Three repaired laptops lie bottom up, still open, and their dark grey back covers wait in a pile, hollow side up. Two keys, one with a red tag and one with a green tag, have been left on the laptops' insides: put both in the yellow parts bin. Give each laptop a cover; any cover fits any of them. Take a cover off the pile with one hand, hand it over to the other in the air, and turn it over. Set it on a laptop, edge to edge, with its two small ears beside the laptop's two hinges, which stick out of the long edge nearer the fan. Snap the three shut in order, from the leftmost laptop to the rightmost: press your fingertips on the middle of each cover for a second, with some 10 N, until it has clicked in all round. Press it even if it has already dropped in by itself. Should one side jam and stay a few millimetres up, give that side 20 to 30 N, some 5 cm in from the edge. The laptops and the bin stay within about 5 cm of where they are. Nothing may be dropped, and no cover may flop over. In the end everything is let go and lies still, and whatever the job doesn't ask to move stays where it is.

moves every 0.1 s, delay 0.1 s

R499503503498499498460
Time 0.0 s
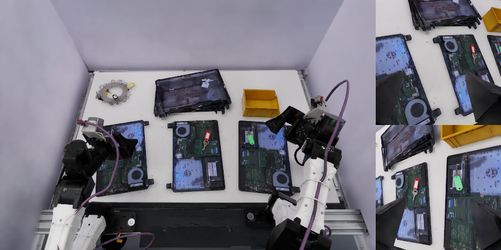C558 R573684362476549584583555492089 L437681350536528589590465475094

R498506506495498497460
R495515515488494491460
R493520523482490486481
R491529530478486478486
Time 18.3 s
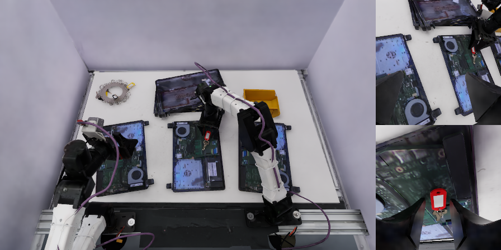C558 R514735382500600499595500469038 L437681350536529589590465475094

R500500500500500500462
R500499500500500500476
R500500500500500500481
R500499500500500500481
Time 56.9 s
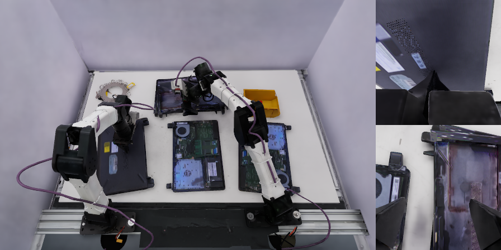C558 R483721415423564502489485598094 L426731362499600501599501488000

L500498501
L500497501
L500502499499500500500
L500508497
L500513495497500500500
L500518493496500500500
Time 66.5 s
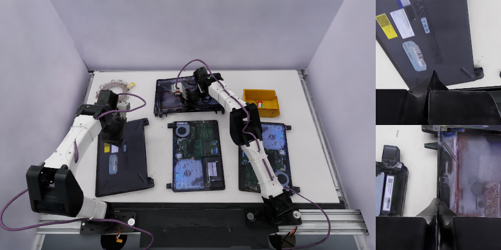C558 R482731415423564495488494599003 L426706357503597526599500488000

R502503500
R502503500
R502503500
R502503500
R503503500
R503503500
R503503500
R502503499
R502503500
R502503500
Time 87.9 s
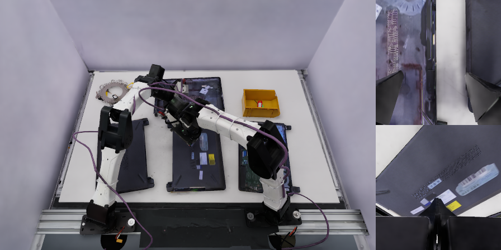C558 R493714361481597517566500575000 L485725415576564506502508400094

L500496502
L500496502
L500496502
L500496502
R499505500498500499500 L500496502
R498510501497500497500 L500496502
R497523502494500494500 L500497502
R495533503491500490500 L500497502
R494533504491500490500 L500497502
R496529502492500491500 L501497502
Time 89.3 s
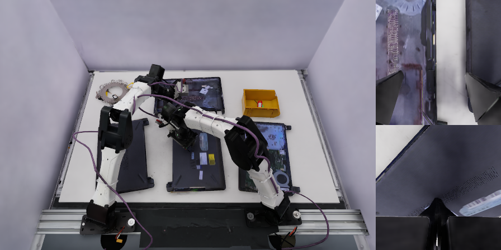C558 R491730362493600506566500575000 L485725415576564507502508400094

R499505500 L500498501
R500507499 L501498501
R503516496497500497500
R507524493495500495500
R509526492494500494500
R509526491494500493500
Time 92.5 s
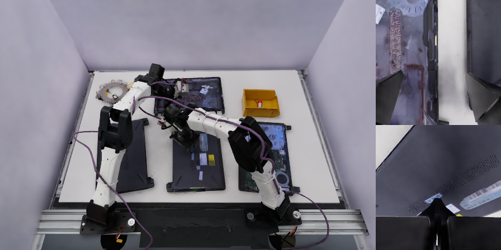C558 R494724360489599510566500575000 L485725416577564507502509400094

R501440498512500515500
R502460497508500510500
R500481499504500505500
R500494499
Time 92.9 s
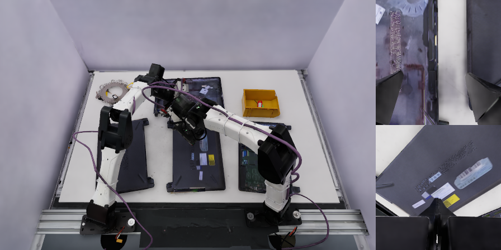C558 R494708359476595521566500575000 L485725416577564507502509400094

R500497499
R499496499
R499495500
R499495500
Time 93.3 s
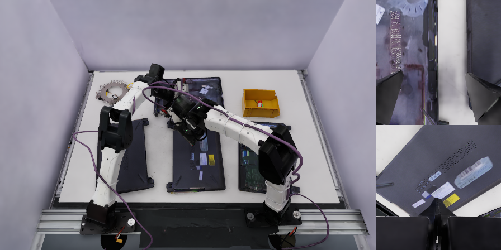C558 R495708359477595521566500575000 L485725416577564507502509400094

R499494500
R499495500
R499496500
hold
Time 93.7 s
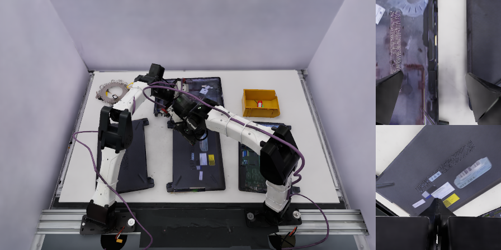C558 R494707359475594522566500575000 L485725416577564507502509400094

hold
hold
R503496501500497501540 L500500499500500500460
R507490502501495503540 L500500499500500500460
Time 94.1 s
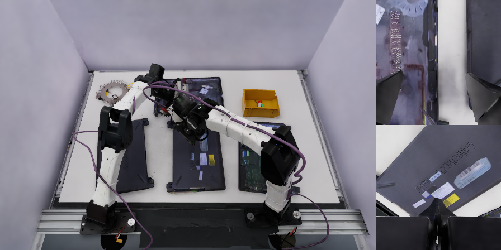C558 R494707359475594522566500575008 L485725416577564507502509400083

R516477505504489506538 L499504499499500500460
R524465509506485509509 L499507500498500500472
R534449512512478513505 L499512500497500500477
R541440513516472515500 L500516500496501500488
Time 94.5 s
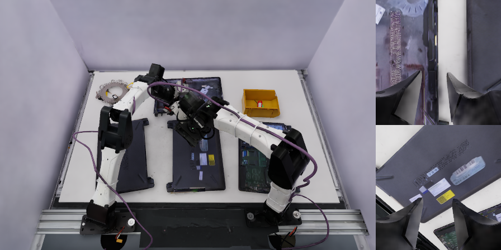C558 R500698361466591525559500580046 L485725416577564507502509400029

R543439506521467514500 L500523499495501500500
R541439501525465513500 L500531499492501500500
R534451494524466510500 L500540495490501500500
R528460491523469507500 L500544494489501500500
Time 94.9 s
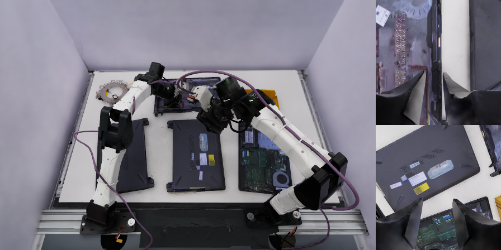C558 R515676363445575536540485591046 L485725418577564508502510400028

R517476492516475504500 L499540492489501500500
R509488493511480502500 L499534493490501499500
R501499496504485500500 L499527495492501499500
R499505497500490499500 L499523494493501499500
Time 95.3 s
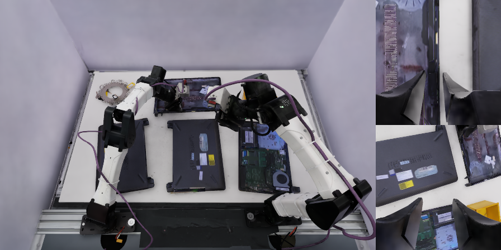C558 R520667361436566538524471593046 L485731417576565505502505400028

R498506498499493499500 L499520494493501499500
R499506499498495499500 L499520494493501498500
R499506500498496500500 L499520494493501498500
R499506500497497500500 L499521493493501499500
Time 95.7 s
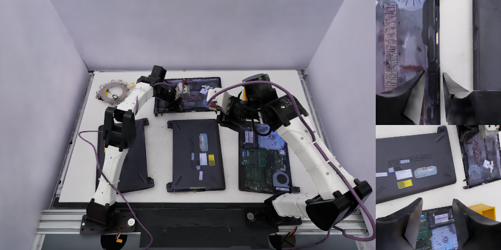C558 R520667361435566536520470593046 L486731417576565504502505400028

R499506501497497500500 L498521493494500499500
R499506501497498500500 L498513495496500499500
R499504501 L499503498
L500503498
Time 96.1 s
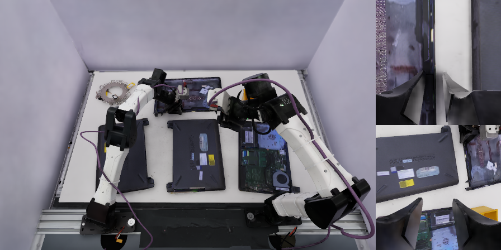C558 R519669361434567533518472594046 L485735416577564501501500400028

L500503498
L500503499
L500503499
L500503499
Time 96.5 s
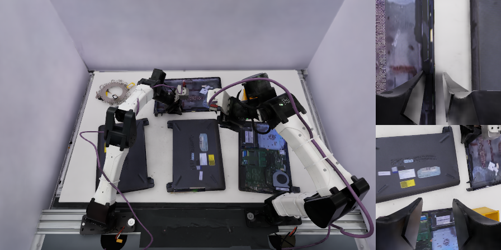C558 R519669361433567532518473595046 L485735416578563501501500400028

L500503499
L500503499
L499503499
L498503500
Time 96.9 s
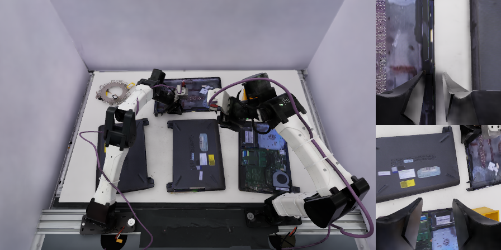C558 R519669361433567532518473595046 L485735416578562501501500400028

L498503500
L498503500500499503472
L497503500500499503472
L497502498498499502483
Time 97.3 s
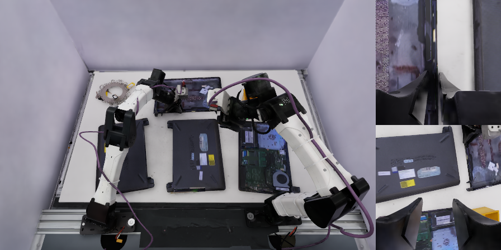C558 R519669361433567532518473595046 L485735417578563502501501400002

L497503497498499502500
L497503497
L498502498
L498502497
L498502498
L498502498
L498502498
L498502498
L498502498
L498502498
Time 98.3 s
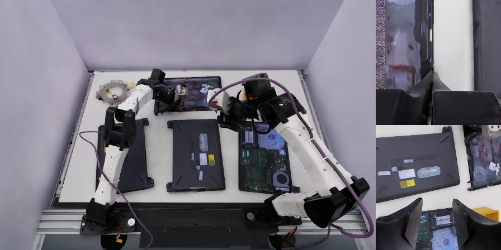C558 R519669361433567532518473595046 L485735417578563502502501400002

L499502499
L499502499
hold
L499502499
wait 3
L499499498
L500497497498500501498
L500490495496498501498
L501484492495497500498
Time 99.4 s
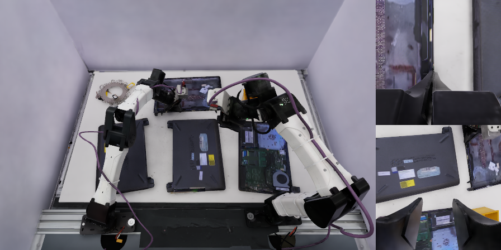C558 R519669361433567532518472594046 L485735416577563502503499400002

L504473488492495499498
L505463484489493498498
L507450478485491494498
L509437476482488491498
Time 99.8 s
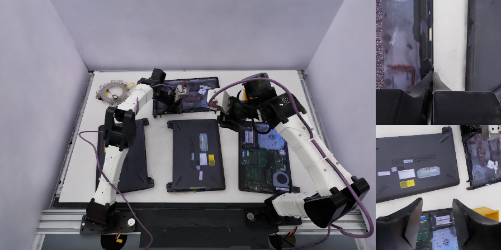C558 R519669361433567532518472594046 L484734412574567500508491401003

L510428474479486487498
L512422474477486483498
L513419474476486480498
L515416473476486478498
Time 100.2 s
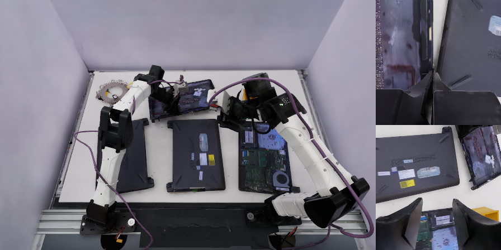C558 R519669361433567532518472594046 L483721403575565495525465410003

L513414473475486477498
L510411473475486476498
R496499502502498499500 L507408472475486476498
R493499504504495498500 L505407470475486477498
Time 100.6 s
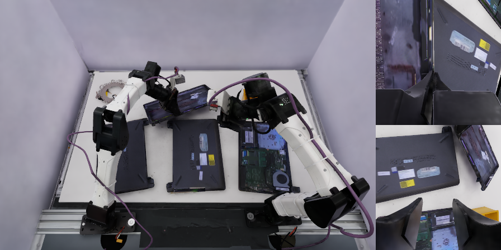C558 R519668361433567532518472594046 L484709395581559493535443426003

R484498511508488497500 L504408467479488479498
R476499517511481495500 L504411465482490481498
R462501522516472493500 L504417465489494481498
R453502524519465493500 L505423467494497480498
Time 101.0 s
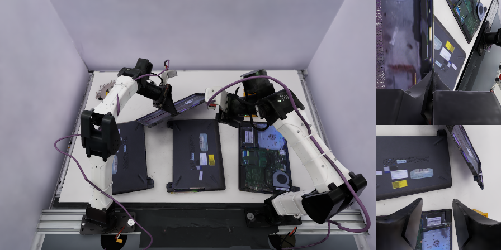C558 R516667366433567532507464593046 L481694385583555492544426448002

R447502522522461494500 L504434473501499481498
R444501520523460495500 L504439480507501481498
R449507517520465497500 L505444489511503481498
R454512516517470498500 L507447496513504481498
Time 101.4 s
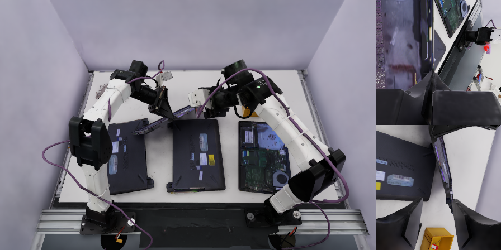C558 R502668374430568522474447581046 L479688375584554491546422458002

R465521515511480500500 L508452501514504481498
R472525516507486501500 L509455502513505481498
R475528515504490502500 L509455504514505481498
R476534513501492502500 L510453506515505481498
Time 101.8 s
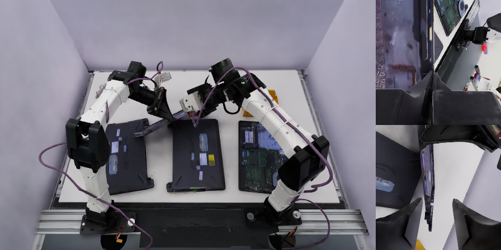C558 R495672380428566520464440571046 L479687374584553491546421459002

R478541513498494501500 L510453506515505481498
R479544513497495501500 L509454506516505481498
R481538510497495501500 L509455506515505482498
R483533507498495502500 L510461506514505484498
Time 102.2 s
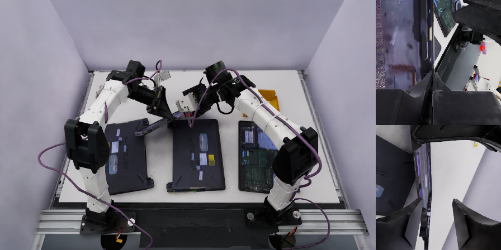C558 R491681386428567519463440570046 L479683375586550493542421456002

R487523501498495502500 L510470504511505487498
R490524496496496500500 L512475501508506487498
R492527493494496499500 L512477499506506488498
R493529490493495498500 L512479497505506488498
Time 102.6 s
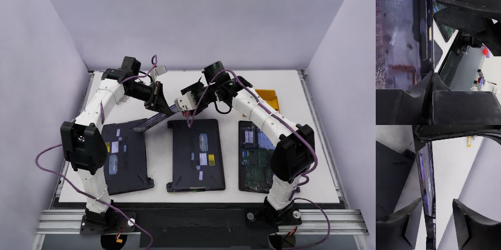C558 R490679389426563522465435567046 L478681377587549497542423452002

R493530489492495498500 L512479495504506488498
R493531487491495498500 L512480494503506489498
R493531486491495497500 L511481492501506489498
R493530485490496497500 L511481492501506489498
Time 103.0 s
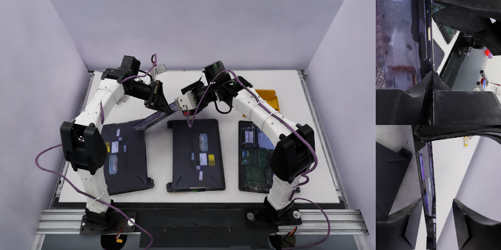C558 R489684388426564519463437568046 L480677378591542497534422447002

R497510492496498499500 L502497494497502497498
R501490498 L496511497493498502500
R501490498 L496511497493498502500
R502490498 L496511497493498502500
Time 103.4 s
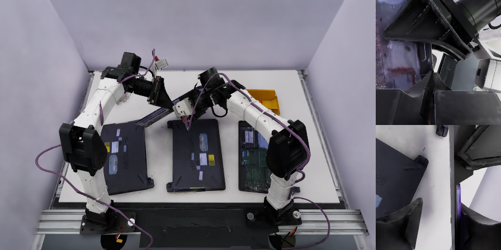C558 R488689387427567514460442570046 L482673377592538495529423443004

R502490500 L496511498494498502497
R501489501 L497510498495498503497
R501489503503501501500 L497508499496498503497
R501491504503501501500 L498507500497499503498
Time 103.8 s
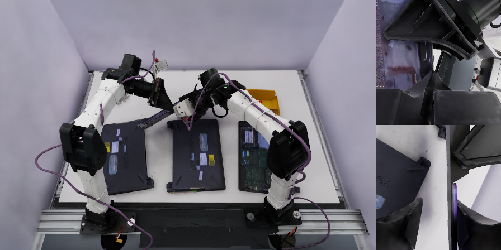C558 R488689385426566513460442571046 L482675376593537494528421446003

R501493504 L497506501498499503498
R500495504 L498506500498499503498
R500496504 L498506500498499503498
R500496504 L499505501499499503498
